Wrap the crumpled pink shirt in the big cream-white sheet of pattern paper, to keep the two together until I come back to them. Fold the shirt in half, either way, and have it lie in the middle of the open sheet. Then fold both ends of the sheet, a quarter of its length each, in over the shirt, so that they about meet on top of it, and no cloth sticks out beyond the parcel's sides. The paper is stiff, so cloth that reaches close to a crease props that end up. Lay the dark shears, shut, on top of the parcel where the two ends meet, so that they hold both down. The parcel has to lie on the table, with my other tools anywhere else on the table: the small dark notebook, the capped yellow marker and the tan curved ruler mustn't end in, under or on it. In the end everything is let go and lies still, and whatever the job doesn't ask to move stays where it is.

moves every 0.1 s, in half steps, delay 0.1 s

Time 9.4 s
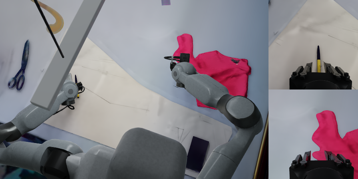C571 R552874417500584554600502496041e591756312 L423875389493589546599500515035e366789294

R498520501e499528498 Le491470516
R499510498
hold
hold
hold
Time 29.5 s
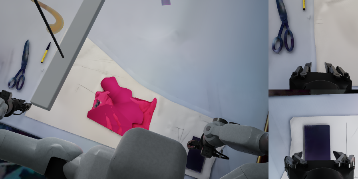C571 R573879302498599489406502534089e612722282 L367876365516591539593500462039e362728298

R497540497
R498534494
R499524496
R499516498
R500514500
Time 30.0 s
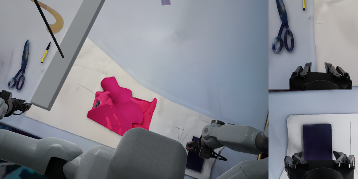C571 R573886301498599489406502534089e612727285 L367876365516591539593500462039e362728298

R500508500498498501473
R500502500498498501473
R500500500500500500481
R501500497500500500483
R501500497500500500483
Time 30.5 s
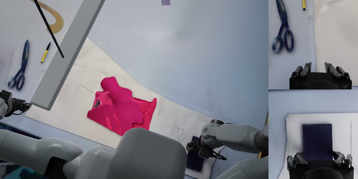C571 R573887302498599489406502533080e612727285 L367876365516591539593500462039e362728298

R501500497500500500483
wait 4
R499488498
R500478500
R503452503
R505430502
R535438496
R565456487
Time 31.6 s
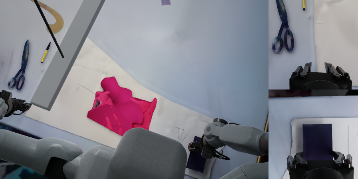C571 R575876300498599488405502532080e614720277 L367876365516591539593500462039e362728298

R597480475
R610492470502506499490
R620498467502506499490e540510389
R619498465e535516387
R609504473504508500490
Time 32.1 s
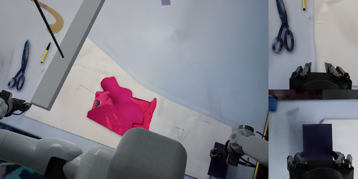C571 R602874290498599488405502532080e620717258 L367876365516591539593500462039e362728298

R604508475504508499490
R572526482
R543544490
R514552497
R504554499
